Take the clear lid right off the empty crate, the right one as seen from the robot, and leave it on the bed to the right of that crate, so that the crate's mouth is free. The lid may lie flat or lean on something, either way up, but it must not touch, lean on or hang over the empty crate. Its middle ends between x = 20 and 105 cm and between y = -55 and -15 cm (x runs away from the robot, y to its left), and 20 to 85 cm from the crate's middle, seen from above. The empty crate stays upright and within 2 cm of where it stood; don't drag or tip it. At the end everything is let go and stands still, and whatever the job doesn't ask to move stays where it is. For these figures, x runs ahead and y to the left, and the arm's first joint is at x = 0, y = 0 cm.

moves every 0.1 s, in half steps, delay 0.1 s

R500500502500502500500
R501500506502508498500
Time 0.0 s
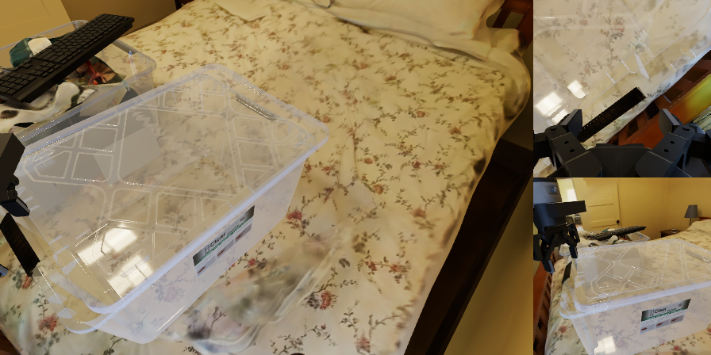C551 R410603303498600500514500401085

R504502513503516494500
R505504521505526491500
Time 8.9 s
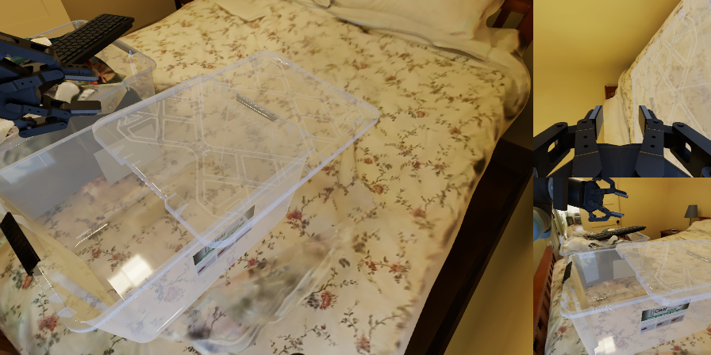C551 R440568343588532536473595483041

R486546500484496512533
R486550500484496512526
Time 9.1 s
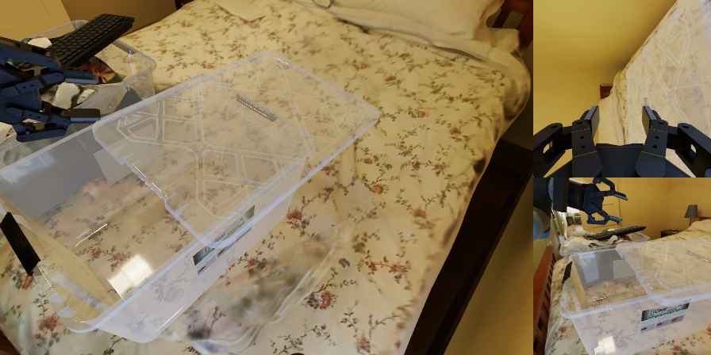C551 R439571343587534536471594480062

R486554500482496514513
R486556500482496514500
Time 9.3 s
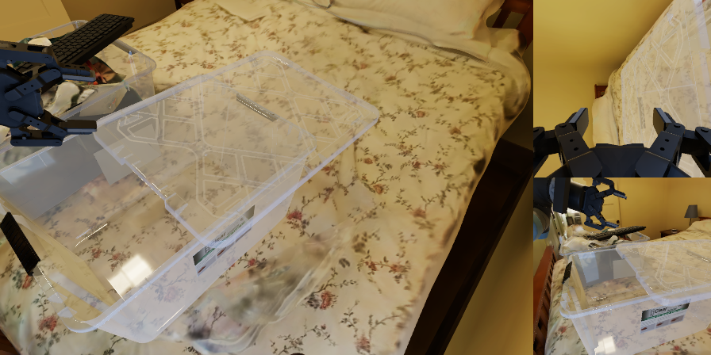C551 R438573343586538535469592477074

R488544500485498510500
R490546503485498510500
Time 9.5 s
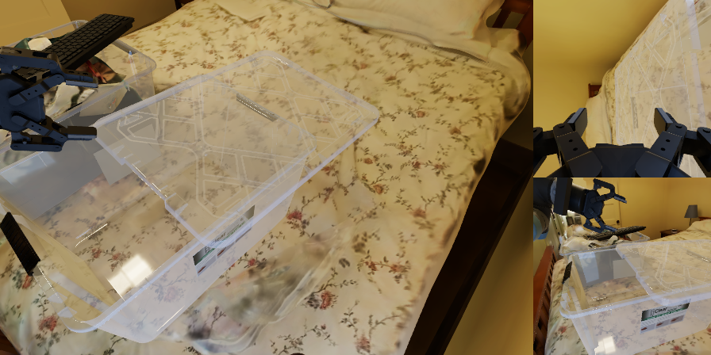C551 R438576343584541534467591473075

R490546503484498512500
R492550503484496512500
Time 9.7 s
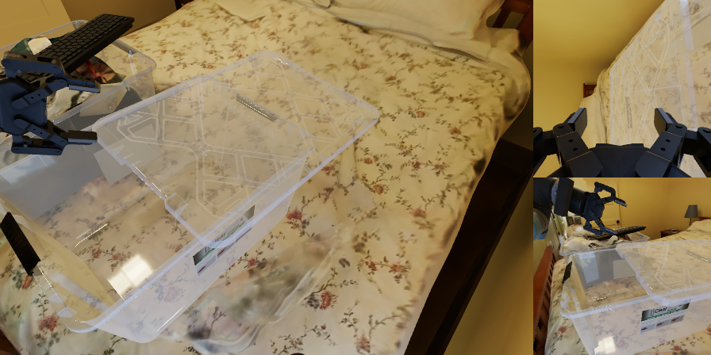C551 R437578343584543533465589471075

R491556505482496514500
R493556505482496514500
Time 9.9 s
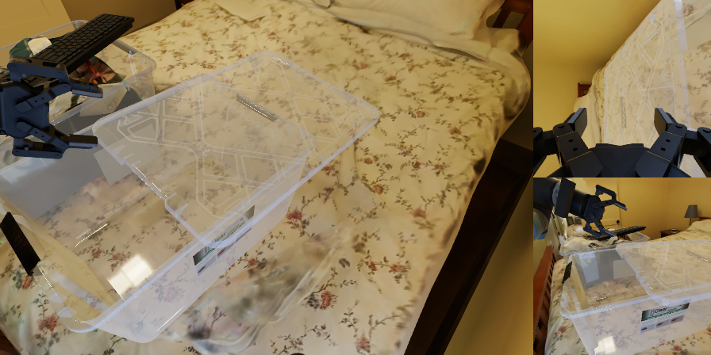C551 R437581343582547533463587468075

R495558505482496516500
R497558506482496514500
